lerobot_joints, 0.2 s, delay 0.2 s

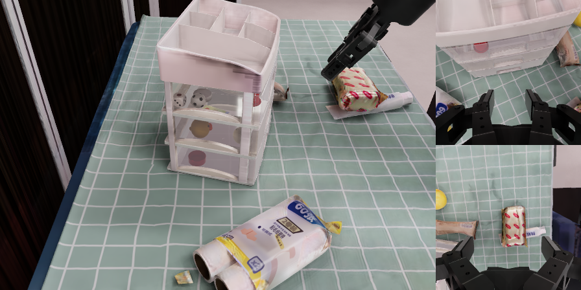R joints 1 -41 -1 -152 -1 113 45, 339 -247 324, 4 -1 -100, -100 -1 -4, 85. L joints 4 -16 -37 -162 -29 178 -30, 429 52 204, 47 -15 -87, -34 -94 -2, 40. Camera 570 629 497, 5 -77 -63, -100 -8 1
{"right_j1.pos": 0.9, "right_j2.pos": -41.0, "right_j3.pos": -0.7, "right_j4.pos": -152.4, "right_j5.pos": -0.6, "right_j6.pos": 113.4, "right_j7.pos": 45.5, "right_grip.pos": 100, "left_j1.pos": 3.6, "left_j2.pos": -15.7, "left_j3.pos": -37.1, "left_j4.pos": -161.9, "left_j5.pos": -29.4, "left_j6.pos": 177.7, "left_j7.pos": -30.4, "left_grip.pos": 47}

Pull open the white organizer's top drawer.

{"right_j1.pos": 0.9, "right_j2.pos": -41.0, "right_j3.pos": -0.7, "right_j4.pos": -152.4, "right_j5.pos": -0.6, "right_j6.pos": 113.4, "right_j7.pos": 45.5, "right_grip.pos": 100, "left_j1.pos": 49.9, "left_j2.pos": -13.2, "left_j3.pos": -87.9, "left_j4.pos": -159.6, "left_j5.pos": -23.7, "left_j6.pos": 192.0, "left_j7.pos": -51.6, "left_grip.pos": 47}
